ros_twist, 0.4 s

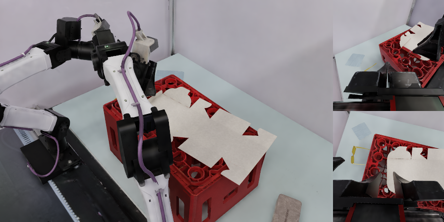R 256 110 274, 82 11 -56, 18 -98 7, 40. L 269 255 281, 78 -61 -15, -61 -79 1, 0. Camera -179 -491 817, 49 58 -65, 77 -64 1

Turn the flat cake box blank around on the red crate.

right_twist: {linear: {x: 0.000, y: -0.001, z: -0.038}, angular: {x: 0.00, y: 0.00, z: -0.01}}
right_gripper: {position: 0.040}
left_twist: {linear: {x: 0.004, y: -0.001, z: -0.002}, angular: {x: -0.01, y: 0.03, z: 0.00}}
left_gripper: {position: 0.000}
